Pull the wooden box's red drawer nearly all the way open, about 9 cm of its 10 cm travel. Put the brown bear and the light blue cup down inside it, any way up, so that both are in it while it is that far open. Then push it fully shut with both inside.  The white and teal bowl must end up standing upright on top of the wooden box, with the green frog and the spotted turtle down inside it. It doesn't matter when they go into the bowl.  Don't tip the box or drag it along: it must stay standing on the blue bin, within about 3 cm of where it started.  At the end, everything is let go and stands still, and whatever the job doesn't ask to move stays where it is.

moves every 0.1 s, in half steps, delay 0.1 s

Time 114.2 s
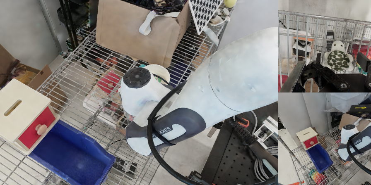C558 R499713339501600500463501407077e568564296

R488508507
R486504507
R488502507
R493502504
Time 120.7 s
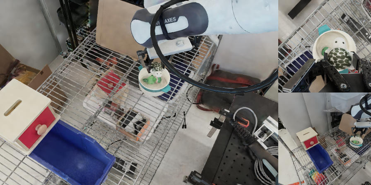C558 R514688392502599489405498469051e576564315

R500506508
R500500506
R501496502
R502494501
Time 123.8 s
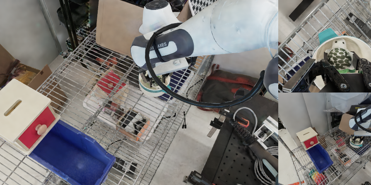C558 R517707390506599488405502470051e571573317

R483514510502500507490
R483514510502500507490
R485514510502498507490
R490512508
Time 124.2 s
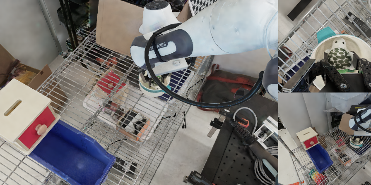C558 R516708390504599489404500471051e571574318

R495506505
hold
hold
R498496499
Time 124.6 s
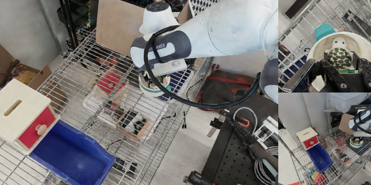C558 R515709391503599489405499470051e571575318

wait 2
R503498497
R503498497
R503498497
R503498497
R503498497
R503498497500500500514
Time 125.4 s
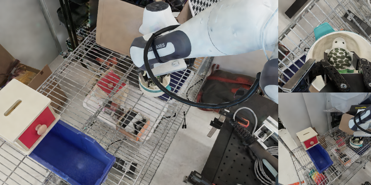C558 R515709391502599490405499470051e571575318

R503498497500500500512
R503498497500500500512
R503498497500500500507
R503498497
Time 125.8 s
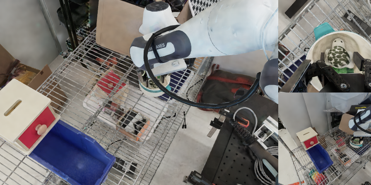C558 R515709391502599490405499470063e571575318

R503498497
R503498497
hold
hold
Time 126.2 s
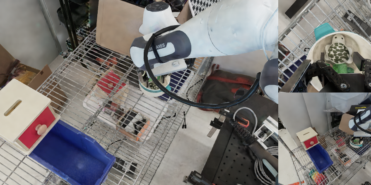C558 R515709391503599489405499470063e571575318

hold
hold
R499466502
R498436506
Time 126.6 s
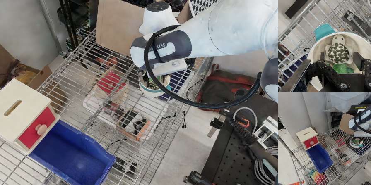C558 R515708391502599490405499470063e571574318

R504406509506500502500
R514388510510500501500
R532410502522500502491
R545442495532500502491
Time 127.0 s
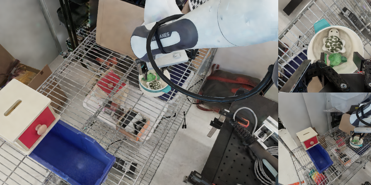C558 R514695394498600495405496470061e574567314

R555476488542500505486
R560496483546500506493
R562502483546500506488
R559498487545500508493
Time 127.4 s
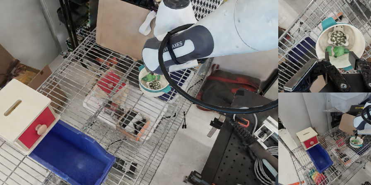C558 R519693394492598517405498469045e576558307

R543494493532502504495
R536490495530502506494
R529486501527504507494
R526486503527504509495
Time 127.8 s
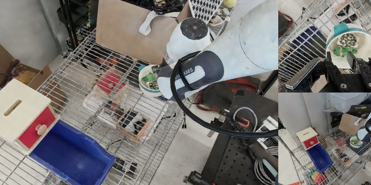C558 R526693392489593534405500469034e576556302

R518490501519504507500
R515494500517502507493
R510494501517502507493
R510494501521502508495
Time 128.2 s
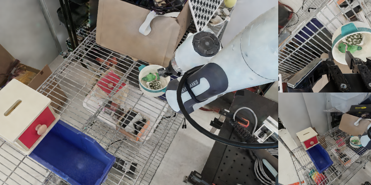C558 R529692392486589544405501469027e575556300

R512496501521502508500
R506498502515502506500
R501502504507502504500
R494502509
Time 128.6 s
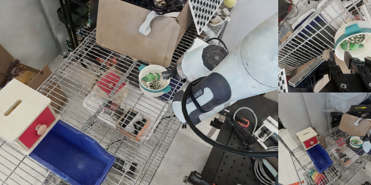C558 R532691391484585551405501469028e575556300

R491502512
R491502512
R491502512
R491502512
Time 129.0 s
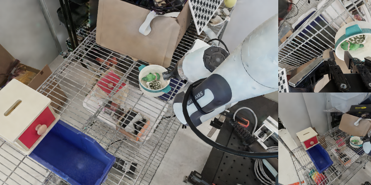C558 R532691391484584551405501469028e575556300

R491502510
R492504508
R492504506
R495506505
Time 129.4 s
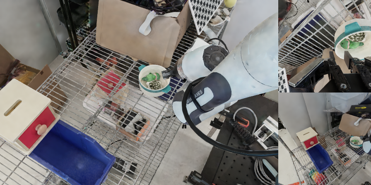C558 R531691392483584551405499470028e575556300

R497506503
R499506502
R502504501
hold
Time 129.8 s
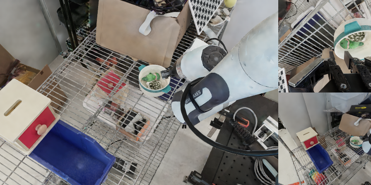C558 R531692393484584552405500470028e574557300

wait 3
R497518510
R497538520
R497538520
R497544528
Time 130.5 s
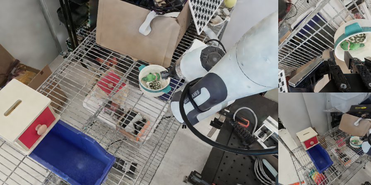C558 R531695393484585551404499471028e574559302

R492542529
R490536524
R488532524504496499500
R488528522504496499500
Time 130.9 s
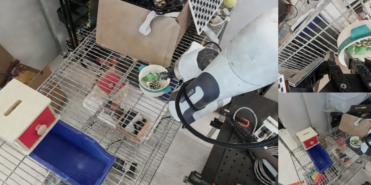C558 R531700397485585551404499472028e572563306

R487524519504496499500
R488516513
R490514514
R490514514
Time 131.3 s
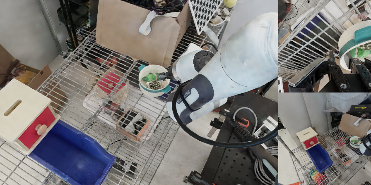C558 R530703399485585551404500472028e570567308

R490514514
R492516514
R493514513
R493510511
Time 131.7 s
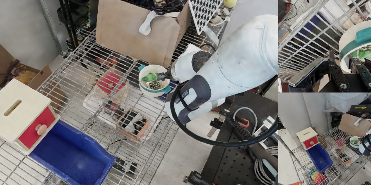C558 R530706400485585551404500472028e569569309

R492504508
R493500504
R493500504
R493498502
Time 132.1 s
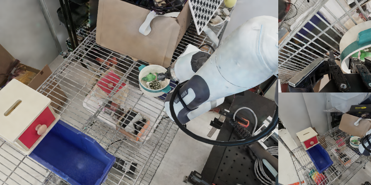C558 R529706400485584551404500472028e569570310

R493498502
R495500503
hold
hold
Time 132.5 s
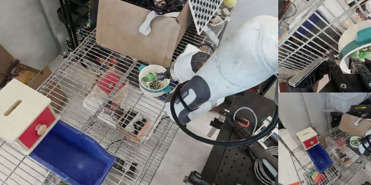C558 R529706401484584552404500470028e569570310

hold
hold
hold
R500500500500500500472
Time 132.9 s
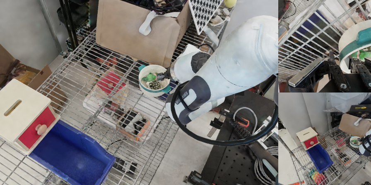C558 R529706401484584552405500470028e569570310

R500500500500500500472
R501500498500500500474
R501500498500500500485
R502500499500500500493
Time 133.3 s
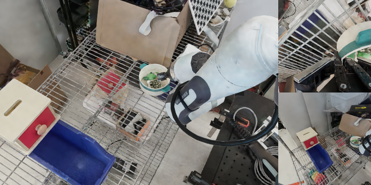C558 R528706401484584552405500470006e569570310

R502500499498500499493
R502500499498500499493
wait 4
R499464498
R495428495498498499493
R475398485498492499493
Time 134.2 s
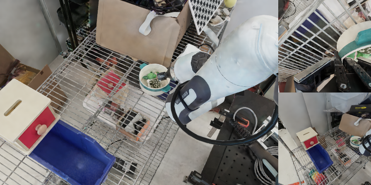C558 R528705402484583553404500470006e570568309

R458376472499486498493
R446382455497482497493
R444396446497480497493
R447412443495480497493
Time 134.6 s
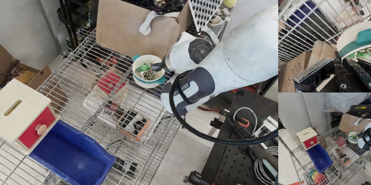C558 R517688400478583552407499462006e572561303

R452422448495480495493
R455426453497480495493
R452426456497480495493
R447424457497480497493
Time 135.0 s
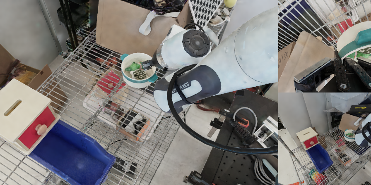C558 R509679395475583550411500455006e575556297

R445422459497480497493
R440420461497480497493
R438420461497480497493
R436422460497480497493
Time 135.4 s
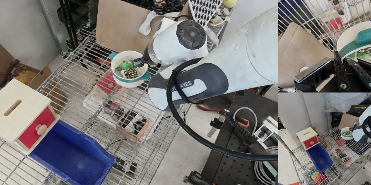C558 R500670390470583547415500447006e577552293

R436422460497480497493
R436424460499480498493
R435424462499478498493
R435424462499478498493
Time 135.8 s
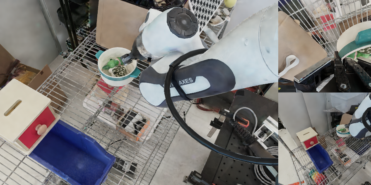C558 R489659385465583544421500438006e579549290

R435424462497478497493
R435422462497480495493
R436422460497480495493
R433424457497478497493
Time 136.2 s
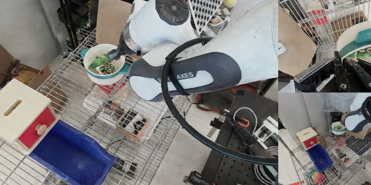C558 R480650382462583541427500432006e581547289

R431428457499478498493
R427434454499478498493
R424440451497478497493
R419448448497478497493
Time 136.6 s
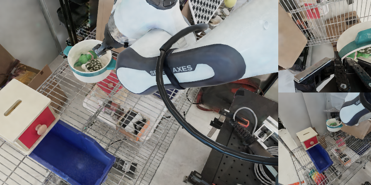C558 R469640377458583537434500425006e581546288

R414454448497478497493
R409466451499478498493
R406476455499478496493
R404490458501478496493
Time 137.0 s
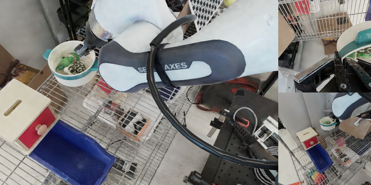C558 R459635370455583532441499419006e580548288

R399498459501480496493
R397506458501480496493
R395510458501480498493
R393510457501480498493
